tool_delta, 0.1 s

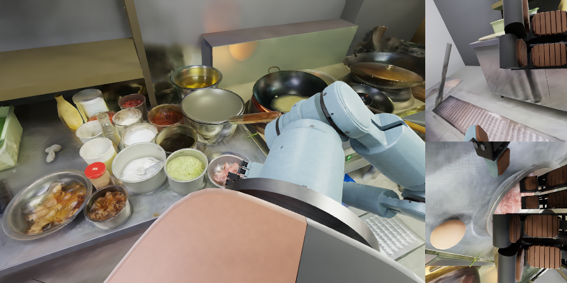R 99 634 434, -2 84 54, 75 38 -55, 33, tips -74 -76 106, -76 -116 113, -55 -131 113, -14 -81 60, 6 -92 53. L -502 706 -211, -88 46 8, 13 9 99, 147, tips -81 47 121, -118 210 87, -92 222 82, -12 82 61, 8 92 52. Base. Head -62 43. Camera 674, 0 69 73, 100 0 0

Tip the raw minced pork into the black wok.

R495500513500500500501t500500500i500500500m500500500r500500500l500500501 L500500500500500500500r500500500l500500500 E501500
